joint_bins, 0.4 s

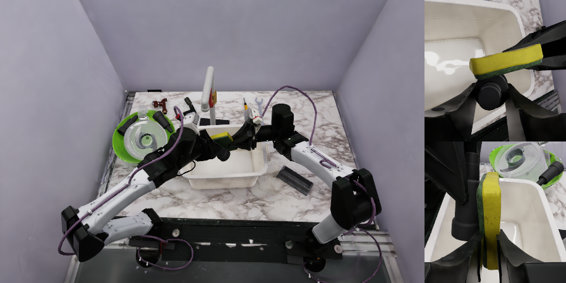R joints 28 93 65 12 -68 -18, 290 26 254, -13 99 -9, 99 14 4, 13. L joints -42 58 55 -23 -8 -46, 255 85 265, 77 -47 -44, -14 -79 59, 36. Camera -162 30 974, 53 8 -85, 10 -99 -3

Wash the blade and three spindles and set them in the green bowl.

138 127 145 124 139 141 0 126 128 128 128 125 128 0
